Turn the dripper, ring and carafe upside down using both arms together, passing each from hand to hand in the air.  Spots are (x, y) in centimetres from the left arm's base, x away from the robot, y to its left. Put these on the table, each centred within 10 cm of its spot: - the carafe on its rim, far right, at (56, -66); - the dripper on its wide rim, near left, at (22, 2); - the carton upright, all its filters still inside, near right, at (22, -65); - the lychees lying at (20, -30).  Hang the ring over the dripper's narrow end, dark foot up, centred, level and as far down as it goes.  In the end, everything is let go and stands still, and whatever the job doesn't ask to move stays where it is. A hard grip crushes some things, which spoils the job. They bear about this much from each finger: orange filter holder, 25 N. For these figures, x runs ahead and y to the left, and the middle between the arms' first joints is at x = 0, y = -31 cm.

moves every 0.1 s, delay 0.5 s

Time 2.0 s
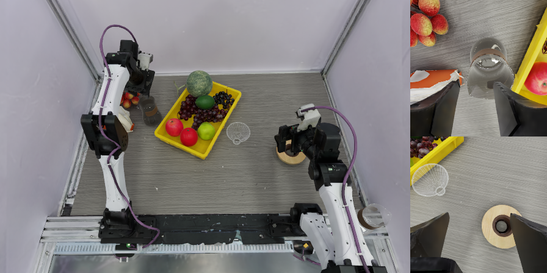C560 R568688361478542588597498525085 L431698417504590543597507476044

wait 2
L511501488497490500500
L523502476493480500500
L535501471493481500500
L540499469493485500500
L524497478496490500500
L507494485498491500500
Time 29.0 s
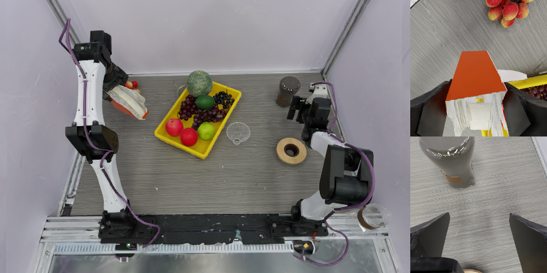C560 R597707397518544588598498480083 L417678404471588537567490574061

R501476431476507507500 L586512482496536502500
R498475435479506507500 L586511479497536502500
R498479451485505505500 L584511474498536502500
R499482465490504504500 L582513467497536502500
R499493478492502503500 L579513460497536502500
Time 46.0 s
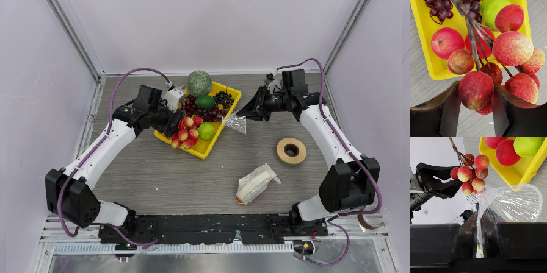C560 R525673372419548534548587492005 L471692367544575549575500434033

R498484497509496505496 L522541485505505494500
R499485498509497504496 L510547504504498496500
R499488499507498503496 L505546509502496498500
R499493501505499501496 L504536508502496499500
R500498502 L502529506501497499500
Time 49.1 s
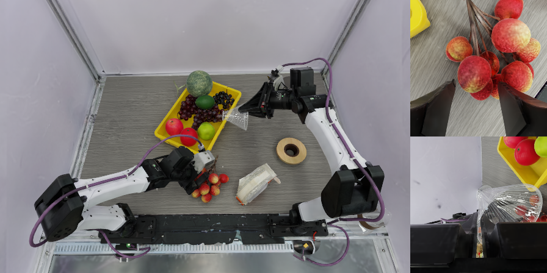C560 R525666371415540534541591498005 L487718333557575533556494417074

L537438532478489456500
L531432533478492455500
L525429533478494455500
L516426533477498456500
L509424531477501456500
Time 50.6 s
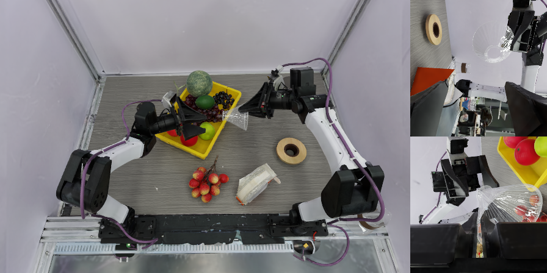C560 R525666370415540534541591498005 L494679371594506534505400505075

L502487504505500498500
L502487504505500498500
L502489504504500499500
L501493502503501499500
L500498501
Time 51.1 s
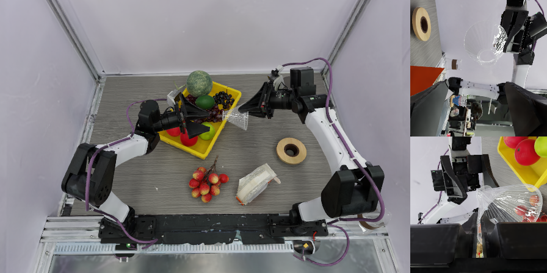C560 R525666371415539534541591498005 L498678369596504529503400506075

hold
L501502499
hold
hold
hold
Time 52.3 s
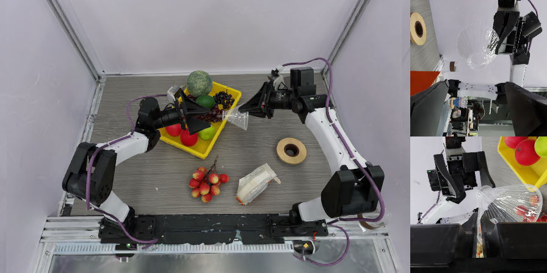C560 R525666371415539534541591498005 L500674372596501529500400501075

L508505500497499501500
L502503502497498501500
L501502503
L501502502498499501460
L501502501498499501460
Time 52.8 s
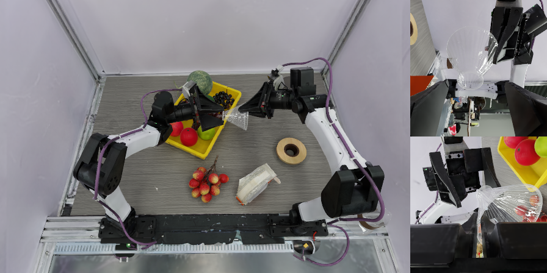C560 R525666371415539534541591498005 L512673370598500520500400500075

L500502501498499501460
L500500500499500501464
L500499500500500500468
L500499500500500500468
L500499500500500500468
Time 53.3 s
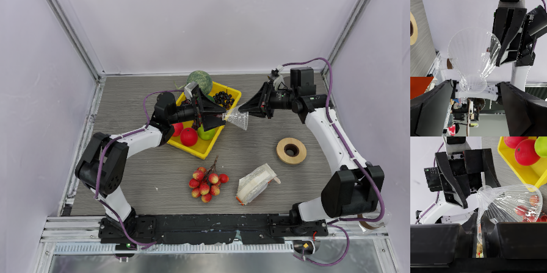C560 R525666371415539534541591498005 L512674371598501521501400501036

hold
hold
hold
hold
hold
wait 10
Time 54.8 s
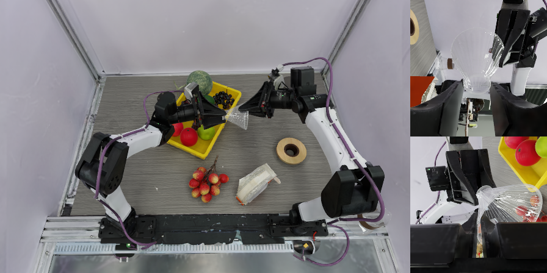C560 R525666371415539534541591498005 L512674371598501521501400502033

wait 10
R501501500500500500533 L500500498
R501501500500500500533 L500500497500502500490
R500503497499499500529 L486505500500500503490
R500503493498497500500 L472509503500499504490
R513501490498498498500 L456511515501491511490
R527498486499499496500 L444511524503484518490
R544516496501505485537 L440510520504481524490
R555531506505510475537 L441508516505481528490
R555552514507511464526 L440507508505483530490
R554570519506512456500 L437507502505484532490
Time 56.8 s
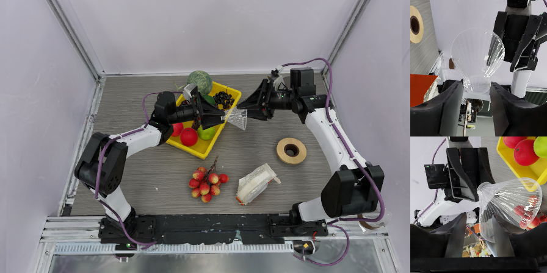C560 R525667370415540533542591499037 L508676374597506525505400506033

R556582512503510451500 L430514490503486536490
R561590506498509449500 L426520481501488539490
R565584498496506448500 L421529472499491542490
R566575495495502448500 L418537466496493545490
R562562490494500453500 L419546462493497546490
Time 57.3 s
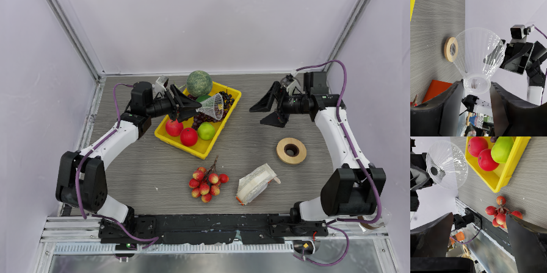C560 R543681373433560544565576496074 L485675382581531550533406505033

R558551487494498457500 L421550460490500546490
R542536488494498469500 L424553458487505544490
R528525489495498479500 L426554456484508543490
R515513496498499488500 L429553452480511541490
R508506500499499493500 L432554447477513539490
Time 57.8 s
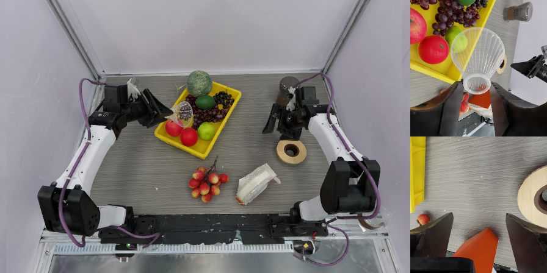C560 R564712369480590539596526487074 L456681374549562562571431513033

R503502503500500495500 L441554449477512532490
R501501504501500497500 L449552454479511526490
R500500504 L466550469485508516490
R500500504 L480548482491505509490
R500500502 L492546486493503504490
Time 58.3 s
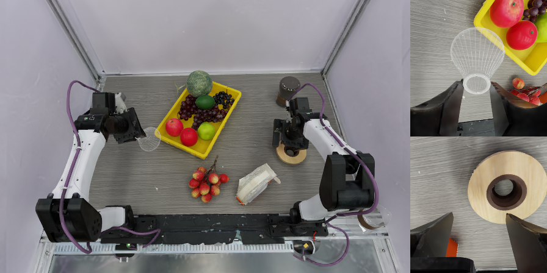C560 R574722363502595532599501490074 L430696361513587549596477517033

L497544487494502501490
L499532491496501500490
L499522494497501499490
L499513497
L499511497
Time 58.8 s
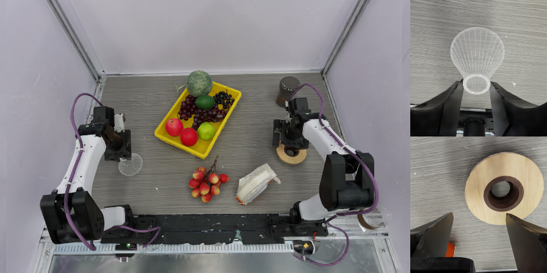C560 R574723364504595532600499491074 L418713350497595531599500511033

L499512495497501499490
L500512494497501499490
L500511494497501499490
L501508496497501499490
L500504498498501500540
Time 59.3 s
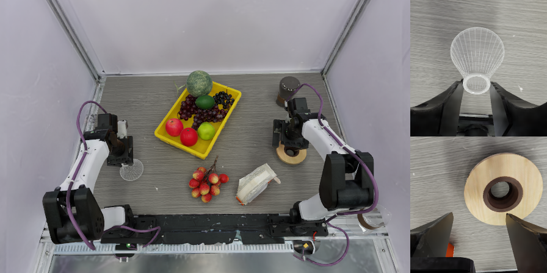C560 R574723364505595532600498491074 L418718349496595531599500511033

L500504498498500500540
L501504498498500500539
L501501498499500500506
hold
hold
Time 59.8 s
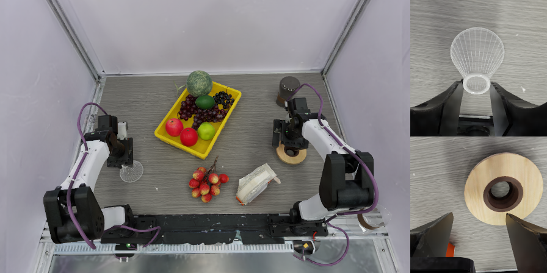C560 R574723364505595532599498490074 L418720348496596529599501510034

hold
hold
hold
hold
hold
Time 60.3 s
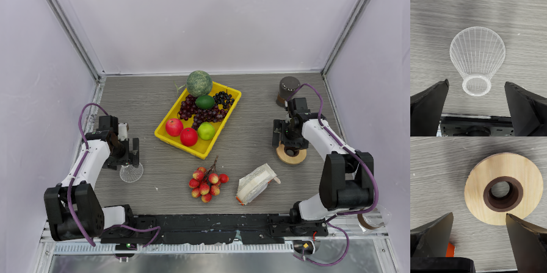C560 R574723364505595532599498490074 L418721347496596527599501510074

hold
R498508508502499500500
R497517516505499500500
R496528516505499500500
R497536511503499500500
R499538498498499500500
R501535491496500500500
R501523491497500499500
R501514493
R501507495
R502506495
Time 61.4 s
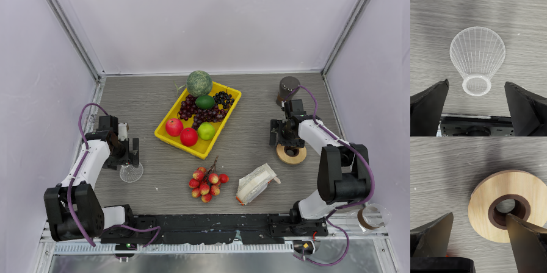C560 R573731368504594535600499491074 L418721347496596528599501510074

R502507493498500500460
R502507492498500500460
R502506492498500500460
R502506493498500500460
R502506493498500500460
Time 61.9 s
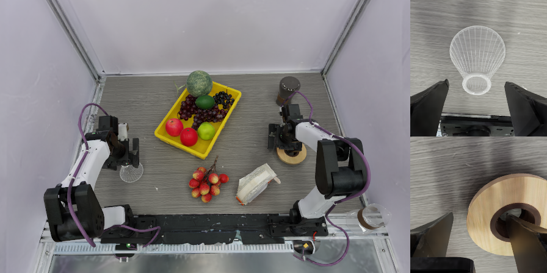C560 R573735368504594534600499491074 L418721347496596527599501510074

R502506493498500500460
R502506493
R501506493
R501506493
R501506493
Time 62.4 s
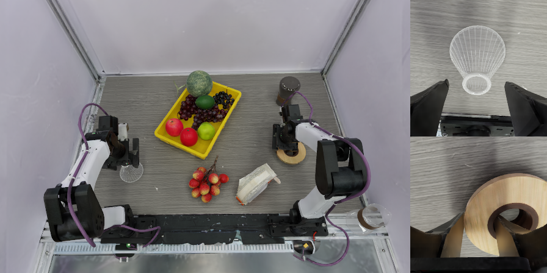C560 R573736368504594534600498491041 L418721347496596527599501510074

R501506493
R501506493
R501506493
R501506493
R499493490496501502490 L503485498499498498500
R497480487494503503490 L506470495498497496500
R481461505502507512490 L520453521509492486500
R465442525512511521490 L534445546520487478500
R446434549523513532490 L550456567527486467500
R432434560529513539490 L560467579530486460500
R426439555527510543490 L568473578528490455500
R424439551524508545490 L571473575526494452500
R424432541522504547490 L572470561522499450500
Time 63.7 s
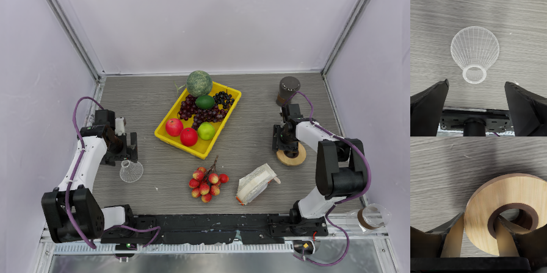C560 R571732367501595532599504486041 L420709352501594535599493516074

R425427534519501549490 L573465550519503449500
R426422521516496550490 L572456536516509449500
R428417510514492550490 L571449525515514449500
R431414497511487549490 L567447507511520451500
R434410487510483548490 L564447492509525453500
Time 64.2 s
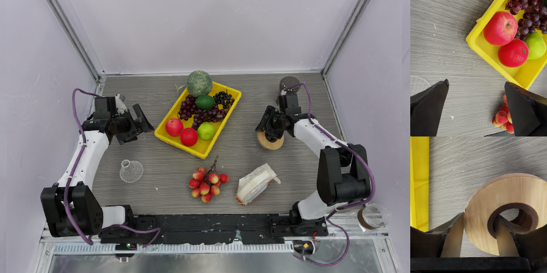C560 R548716384470576557585549479041 L441699376533571563581445520074

R441408474507479546490 L557451474505530457500
R447409464506475544490 L551455461503534461500
R457418457504474537490 L544468456500533469500
R465426453504474532490 L540479455498531476500
R476444460504479522490 L537493465498522486500
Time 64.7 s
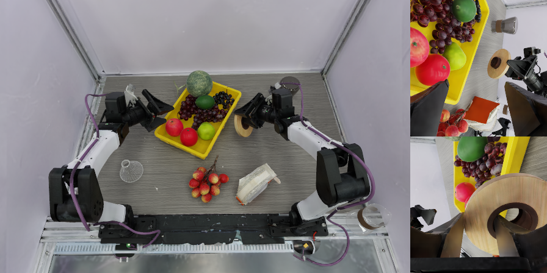C560 R523696388435544562548587488041 L464686386570533564539408505074

R484458467505484515490 L536503476499514494500
R492469478506489509490 L523505486500507498500
R497475485506493506490 L512506493501503499500
R499479489506495505490 L502506500
R500481491506497504490 L499506502
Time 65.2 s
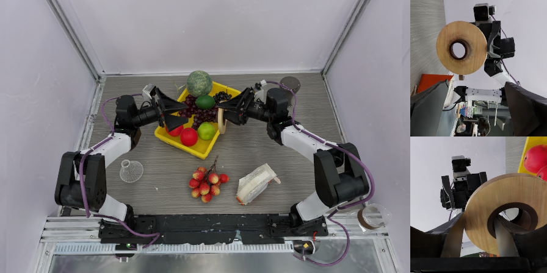C560 R506676378411513543510599493041 L482676375593503536503400502074

R500482492507497503490 L499507502
R500483492507497503490 L499507501
R500484493506498503490 L499507501
R500486494505498502490 L499505500
R500491496503499501490 L499503500
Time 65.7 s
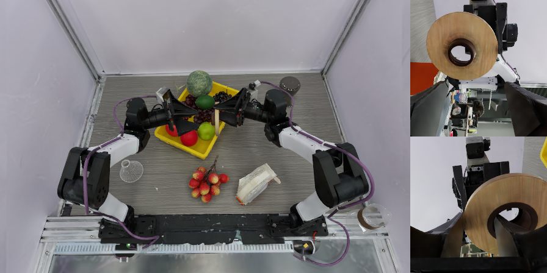C560 R504672374407507537505600492041 L489675370596502528501400503074

R500497498
hold
R500502502
R500502502
R500502502
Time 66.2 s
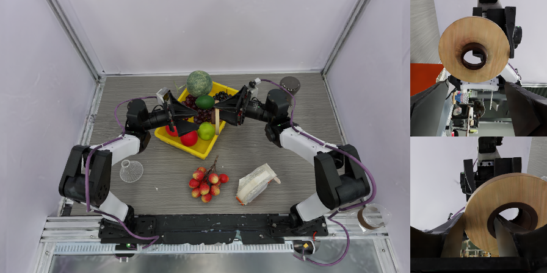C560 R504668372406503535502600498041 L489677370596501528501400502074

R500502502
R500502502
R500502502
R500502502
R500502502
R500502502
R500501502
R500501502
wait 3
L510499504
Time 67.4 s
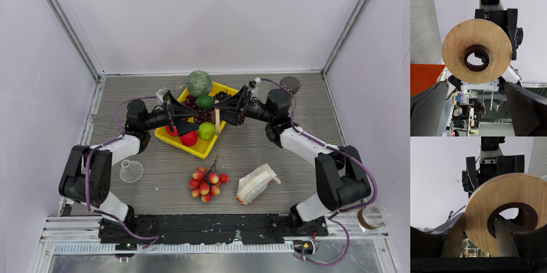C560 R504668372406503535502600498041 L488677370596501529501400501074

L520497508499499499500
L531497509
L539494508
L537489504503501498500
L531487501504502498500
L519488502504501498500
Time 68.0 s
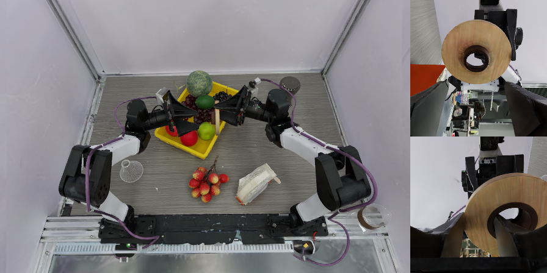C560 R504668372406503535502600497041 L489678371595502530501400502074

L512487503504501498500
L507486504504500498500
L506486504504501498500
L506486503504501498460
L506487502504501498460
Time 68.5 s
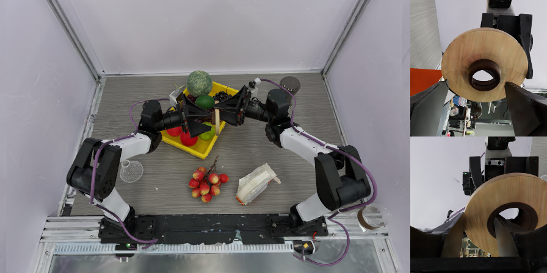C560 R504668372406503535503600497041 L501680371596503528502400506074

L505489501504501499460
R500498499 L504496499502501500460
R500498499 L504495499502501500460
R500498499 L504495499502501500460
R500498499 L503496499
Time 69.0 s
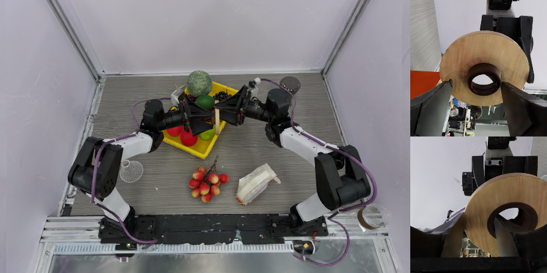C560 R504668373406504535503600497041 L501678372596502528500400504042

R500499498 L503496498
R499499498 L503497498
R499499498 L503497498
R499500498 L503497498
R499500498 L502497498
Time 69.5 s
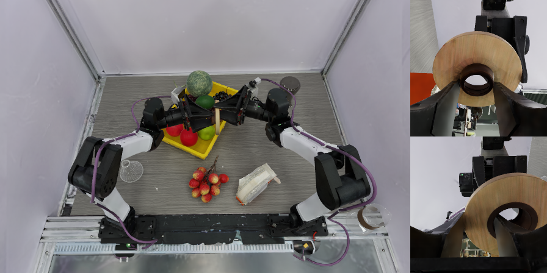C560 R504668373407503536503600497041 L502678372596502528501400504043

R499500498 L502497498
R499500498 L502498497
R499500498500500500527 L502498496501502499490
R499500498500500500527 L503498495501503499490
R499500496500498500526 L488505499501500502490
R499500494 L469512507500496505490
R513504497496499500500 L450526525501485516490
R528508500493500499500 L437537538501476525490
R531513506480508496517 L432542535503473535490
R530518511468516494517 L427548537502470541490
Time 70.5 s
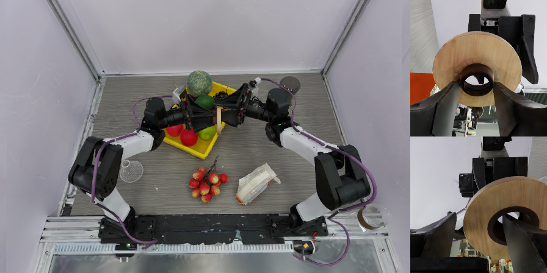C560 R504668373406503535503600498067 L504678371596502527501400504043

R512525505459521489512 L423546521500476546490
R499531503456524485500 L420540506499482547490
R494534494458525481500 L415536487496488549490
R496538485459524477500 L412533474493492549490
R508542474462525473500 L411530456489498549490
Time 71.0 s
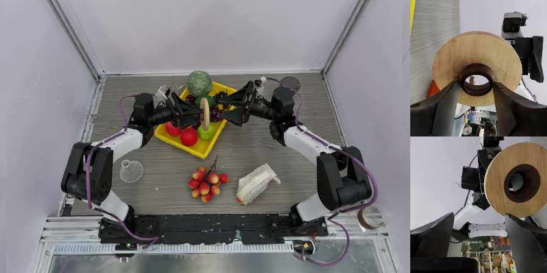C560 R511668375409508541504599489083 L485688384583525549526404505043

R519542468465525469500 L411526444485502549490
R531542458469524465500 L413518431481507547490
R541540451472522463500 L415512421477510545490
R555537445476521459500 L421503415476513541490
R566533441479520457500 L426497412475514538490
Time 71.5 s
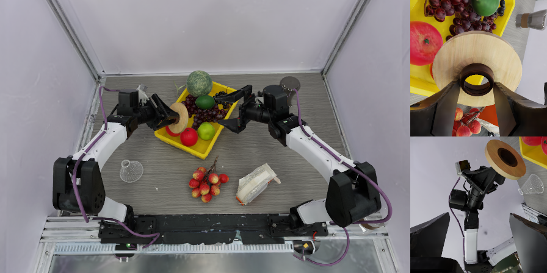C560 R507673373425542551513585449083 L458698384548564560571432515043

R578525438484518454500 L438499422478513530490
R587519437488516452500 L448504434482511525490
R594510439492512452500 L467518453486506514490
R597503443494509452500 L483530467490502506490
R582514455490504455500 L492531475491499502490
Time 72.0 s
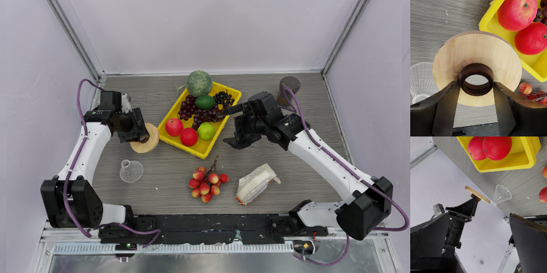C560 R514679357457576548527562426083 L430700363512590543597480516042

R565526465485501458500 L495523483494498500490
R543547477478500463500 L495510491
R528558484473500468500 L495507494
R522556488475500472500 L495508492
R524548487478501476500 L495508491
